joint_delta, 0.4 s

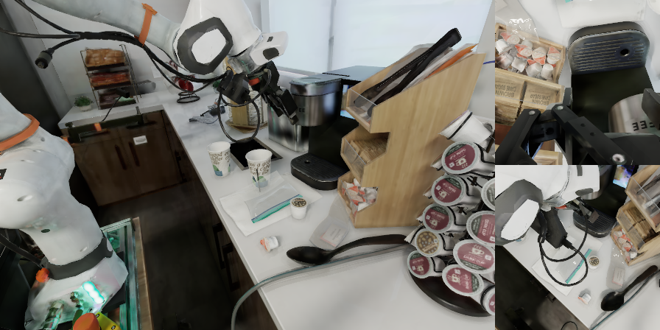R joints -2 -16 0 -139 1 154 0, 571 -18 263, 50 -1 -87, 5 100 2, 72. Camera 225 -552 477, 33 81 -49, 90 -42 -9

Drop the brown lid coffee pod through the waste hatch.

R455517497503466442559501
